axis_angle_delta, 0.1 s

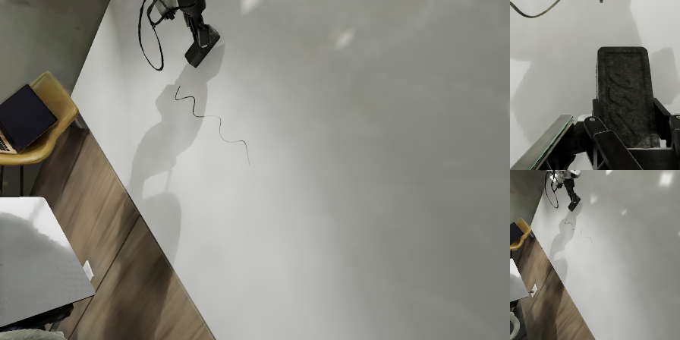R 663 308 574, 79 16 -59, 0 96 26, 49. Camera 139 -410 537, 84 48 -24, 53 -65 55

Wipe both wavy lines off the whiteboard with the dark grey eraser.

position: 2.0 4.7 -1.0; rotation: 0.94 -0.24 -0.23 2.6; gripper: 0.9
